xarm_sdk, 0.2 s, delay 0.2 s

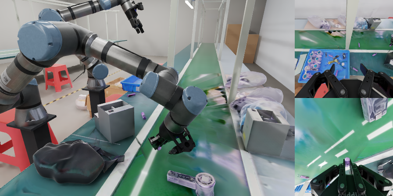R 689 -324 31, -42 33 -85, -64 -77 2, 18. L 372 363 440, 50 2 -86, 3 -100 -1, 88. Camera 835 -917 477, -29 89 -36, 95 31 1
right.set_servo_cartesian([689.3, -323.8, 31.1, 178.9, 32.1, -40.4])
right.set_gripper_position(172)
left.set_servo_cartesian([372.1, 362.9, 440.0, -179.7, -30.1, 1.4])
left.set_gripper_position(850)

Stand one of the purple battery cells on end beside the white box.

right.set_servo_cartesian([687.3, -321.2, 69.6, 171.2, 12.7, -53.4])
right.set_gripper_position(0)
